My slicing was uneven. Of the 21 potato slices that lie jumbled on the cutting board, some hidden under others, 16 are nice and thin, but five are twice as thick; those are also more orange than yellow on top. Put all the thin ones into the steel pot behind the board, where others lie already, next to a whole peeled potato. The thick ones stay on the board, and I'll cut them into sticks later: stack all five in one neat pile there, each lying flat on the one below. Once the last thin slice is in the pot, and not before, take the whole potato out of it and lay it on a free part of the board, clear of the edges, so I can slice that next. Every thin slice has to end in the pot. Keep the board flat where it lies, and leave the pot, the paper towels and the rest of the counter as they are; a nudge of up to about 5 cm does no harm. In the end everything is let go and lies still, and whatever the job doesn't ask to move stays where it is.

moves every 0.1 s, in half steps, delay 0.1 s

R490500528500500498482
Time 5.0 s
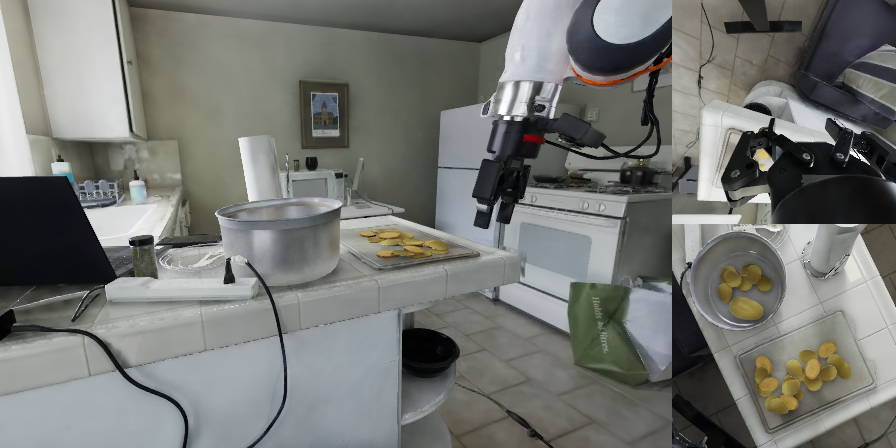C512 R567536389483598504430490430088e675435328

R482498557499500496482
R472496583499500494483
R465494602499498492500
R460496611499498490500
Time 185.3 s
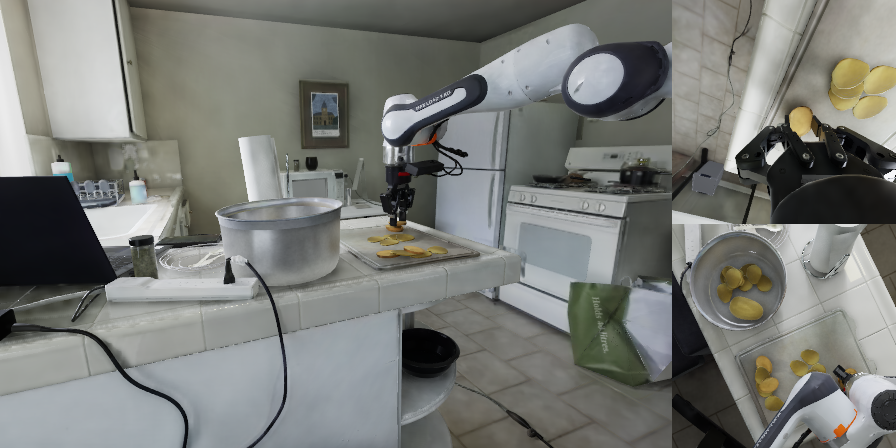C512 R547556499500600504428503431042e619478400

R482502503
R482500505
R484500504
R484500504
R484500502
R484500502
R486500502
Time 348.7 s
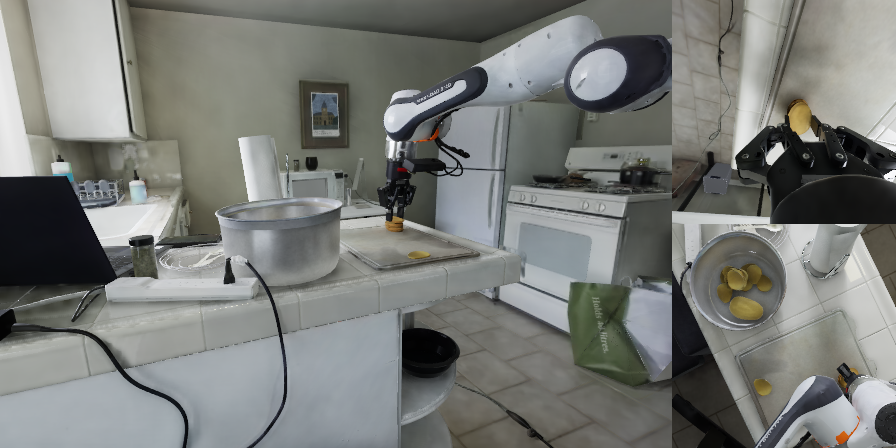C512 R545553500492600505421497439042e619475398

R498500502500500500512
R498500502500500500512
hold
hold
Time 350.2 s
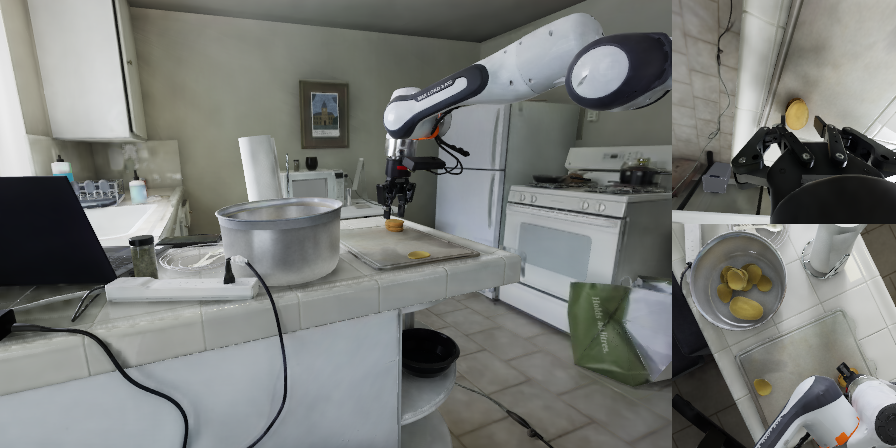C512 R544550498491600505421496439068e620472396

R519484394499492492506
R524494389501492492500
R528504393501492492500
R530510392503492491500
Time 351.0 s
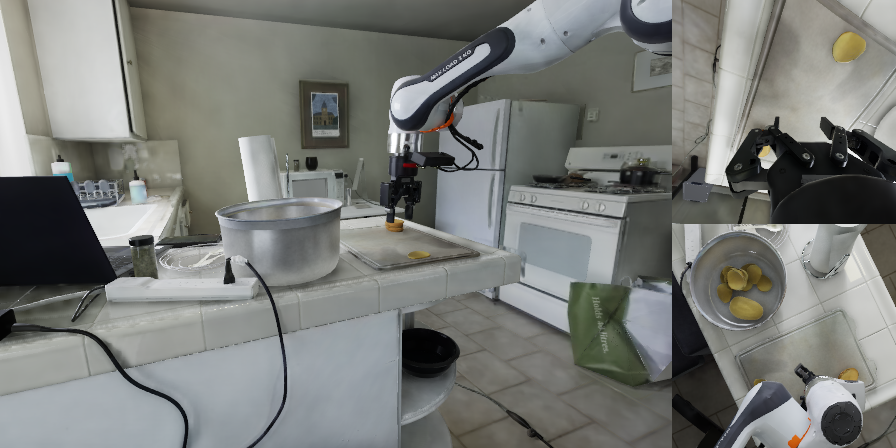C512 R544549471494600500427495432074e625455382

R532508400505496491500
R530508401505496493500
R530506401505496493500
R531506406507496493500
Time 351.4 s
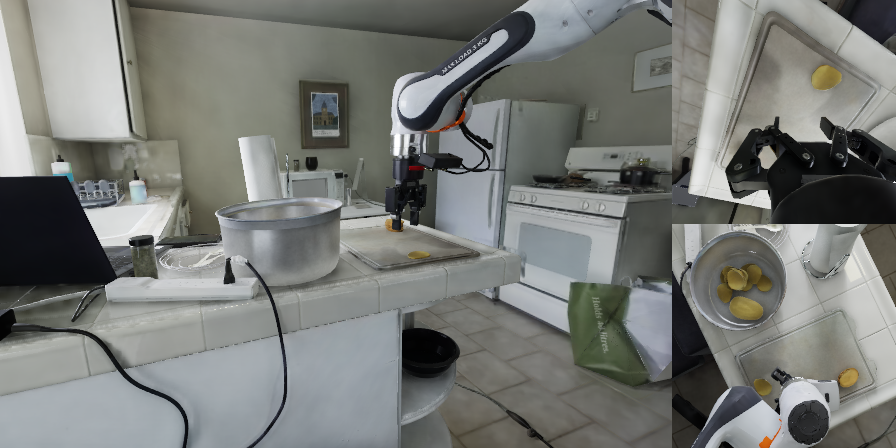C512 R545551454497600497431496427074e628448375

R528504433507500493500
R526504444507500495500
R525504452507502495500
R524506456507502495500
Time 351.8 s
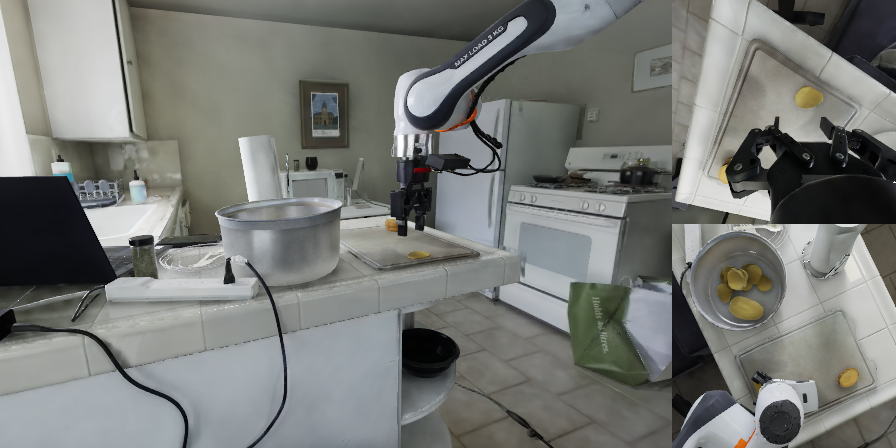C512 R546551445499600497433497426074e631445370

R523504462508502497500
R519504467508502497500
R520502473508504497500
R519502477508504497500
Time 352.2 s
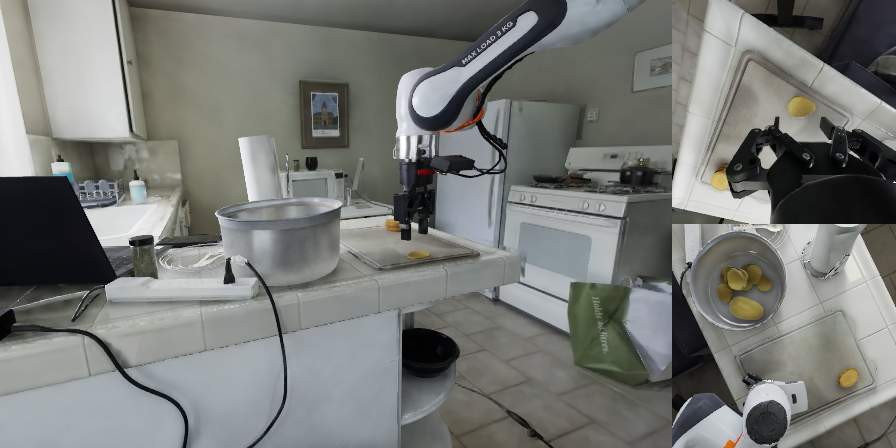C512 R547552439499600496434497425074e632443368

R517500479508504499500
R518500485510504499500
R518500483508506499500
R517500481508506497500
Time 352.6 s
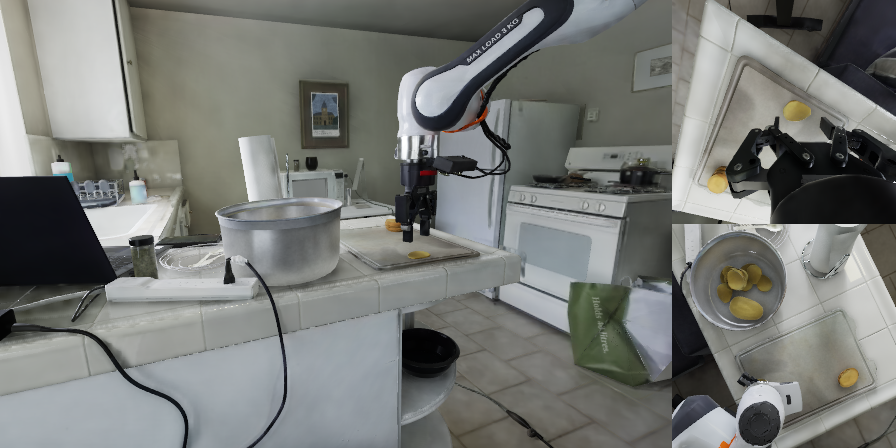C512 R547552436499600496435497425074e633443367

R516500485508504497500
R515500490508504497500
R516500496508504499500
R516500498508506499500
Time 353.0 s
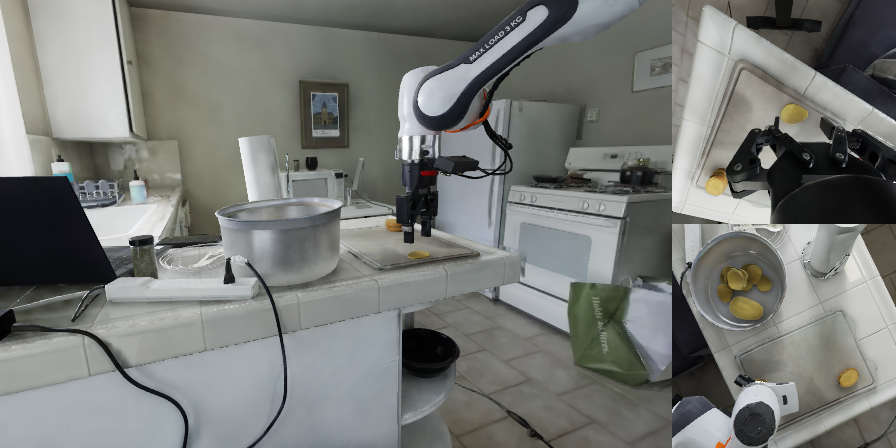C512 R547552434499600496435497424074e634442366

R516500500508506499500
R516500500508506497500
R514500498508504497500
R510498497
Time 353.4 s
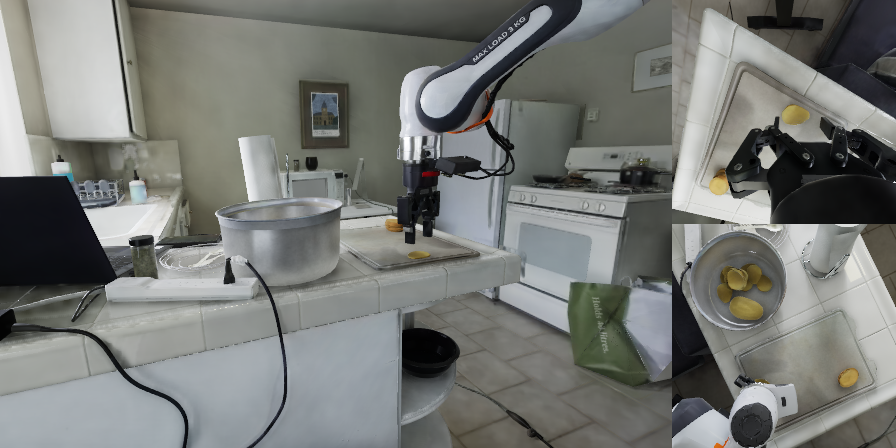C512 R548552435500600498433499426074e635442365

R506498499
hold
R501500504
R499502504
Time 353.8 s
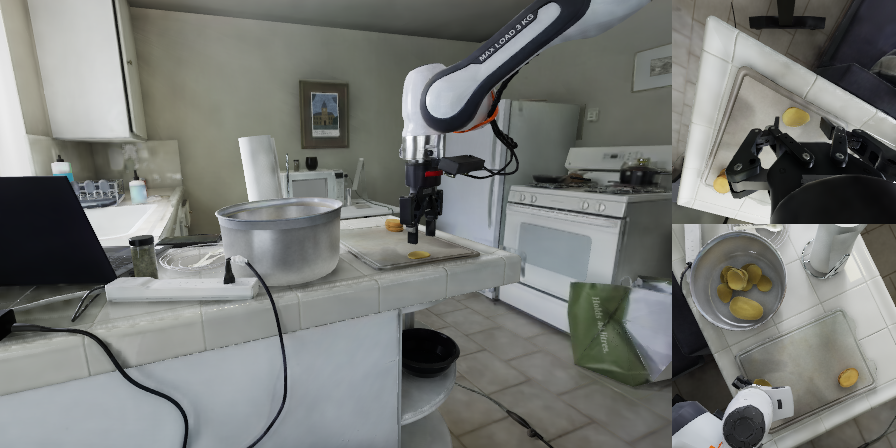C512 R550552434501600500433501426074e636441364

R498502502
R496502503
R496502503
R496502503
R496502503
R496502503
R496502503
R496502503
R496502503
R496502503
R496502503
R496502503
R496500503
R496500503
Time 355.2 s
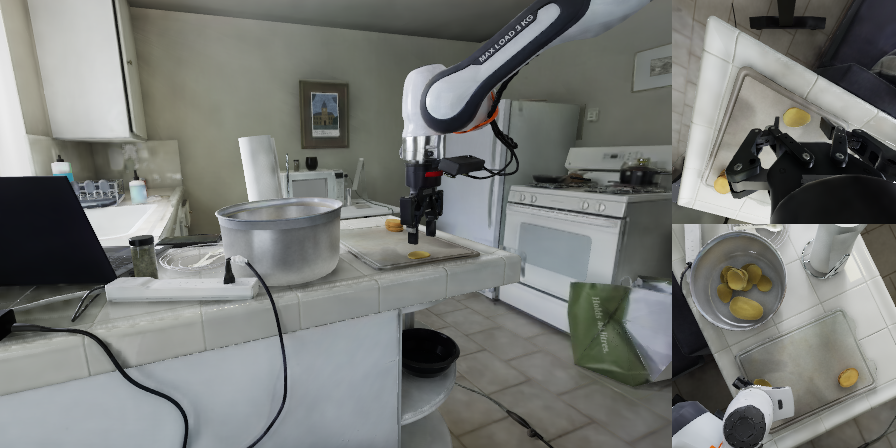C512 R550552434501600500433501426074e636441364

hold
hold
hold
hold
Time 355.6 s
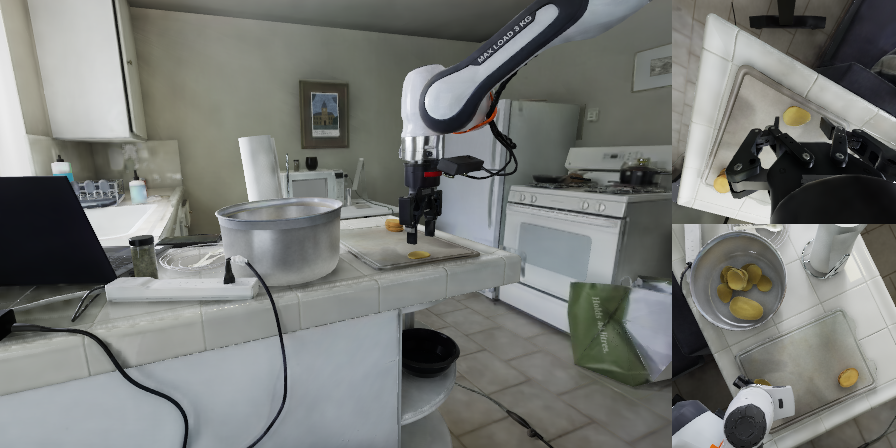C512 R549552434501600500433501426074e635441364

hold
R498514502
R497530505500502500500
R495540507
R495542507
R495538505
R497528505
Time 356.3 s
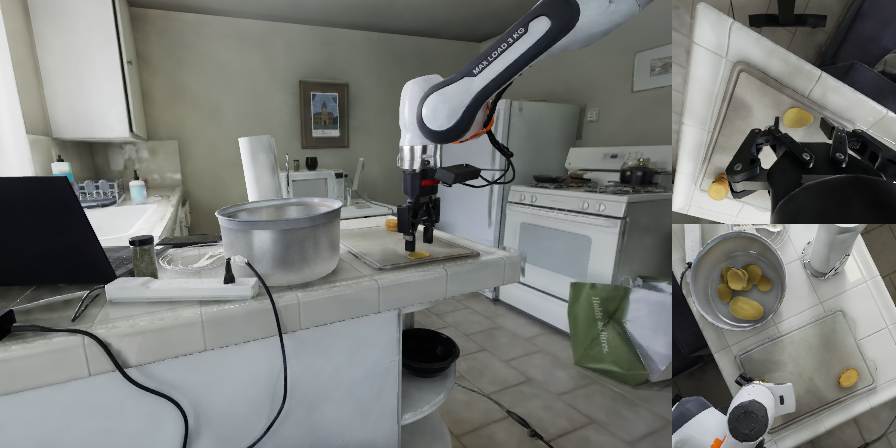C512 R548558435501600500433501426074e633443366

R499520504
R499514504
R499510504
R500510502
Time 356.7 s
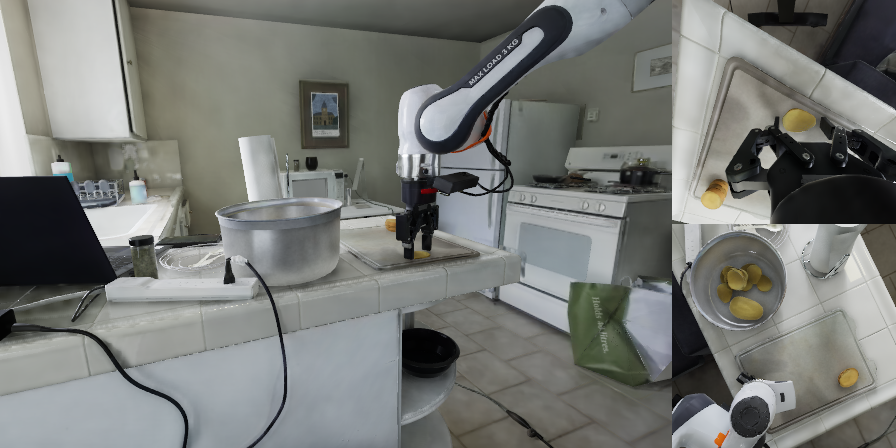C512 R548561435501600500433501426074e631444367

R502510502
R502510500
R504510499500502502494
R506510499500502500494
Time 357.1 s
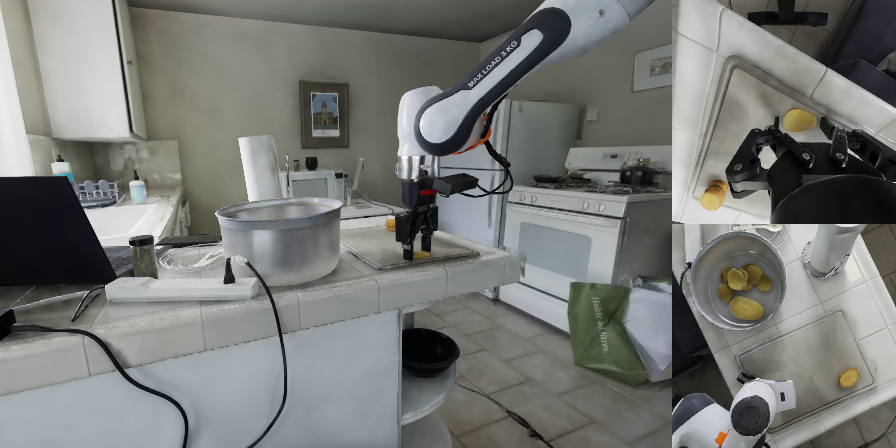C512 R548561436501600500433501426074e631444367

R508510497500502500489
R511512494498502500494
R511512494498502500489
R515516494498502500494
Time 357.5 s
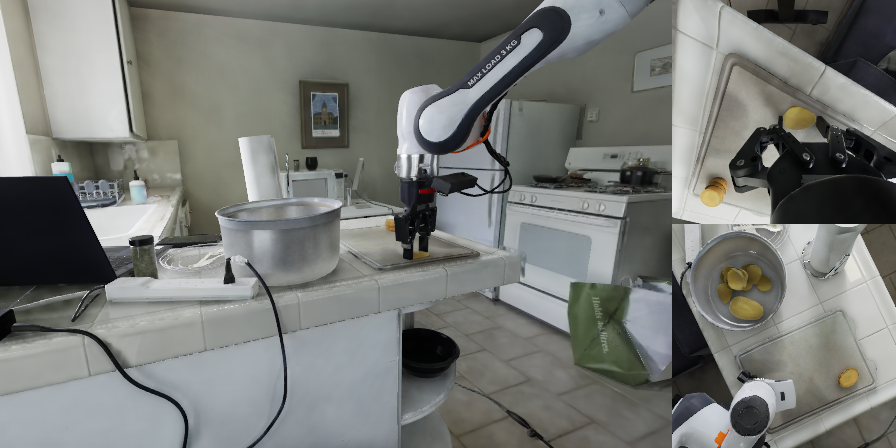C512 R547561436500600501433501426062e631444367

R515516494498502500486
R517518493498502498491
R517518493498502498491
R517518493498502498491
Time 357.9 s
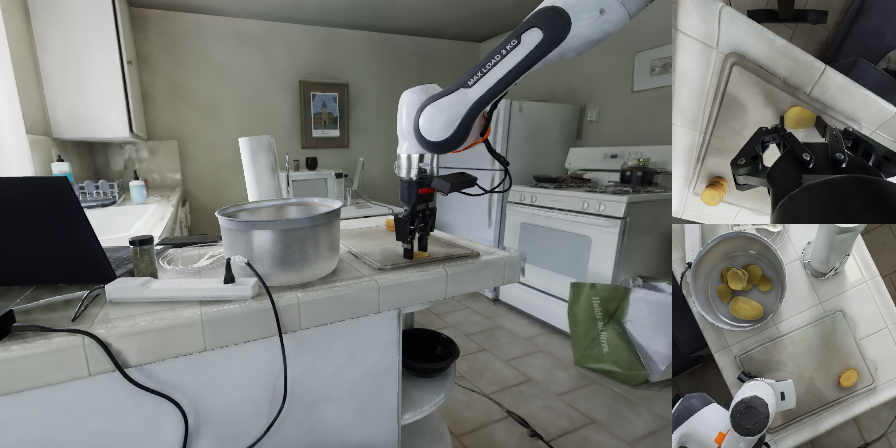C512 R547561436500600501433501426058e631444367

R517518493
R517518493
R517518493
R517518493
R517518493
R513508494
R512500496
R512482496
R510464499
R510454497
R508446497
R507448495
R509456493
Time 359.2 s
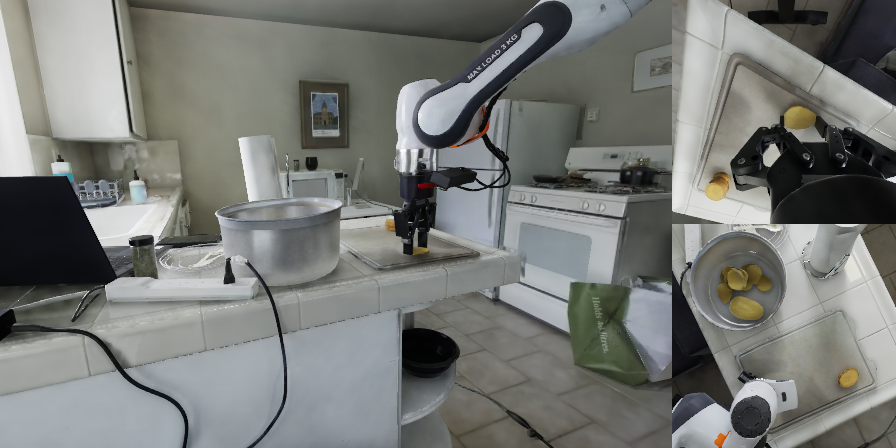C512 R547557437500600501432501426058e632443367

R511468492
R511476490
R511480490
R511480490
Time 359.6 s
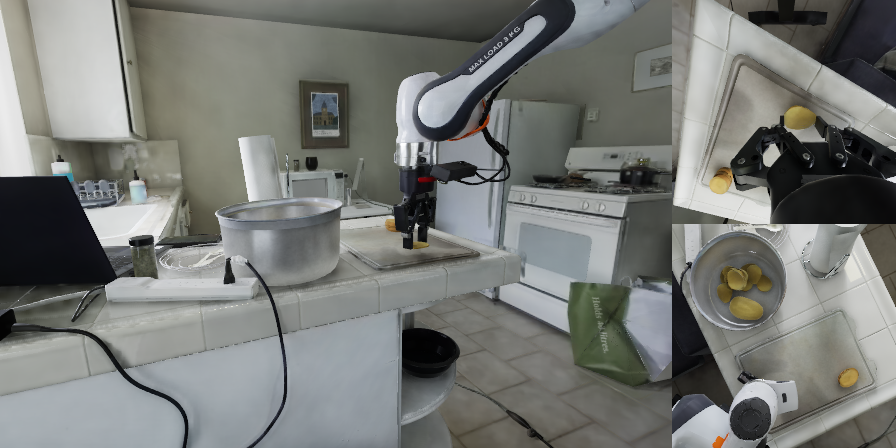C512 R547555437500600501432501426058e633443366

R509480491
R509480491
R507482493
R505486495
R503494495
